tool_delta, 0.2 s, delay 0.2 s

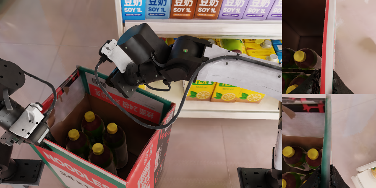R -81 522 432, -68 66 32, 46 4 89, 11. L -208 530 252, 61 75 -25, -45 7 -89, 15. Camera 925, 0 80 60, 100 0 0

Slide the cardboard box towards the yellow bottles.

R498497503499519498549 L494509505495505500546
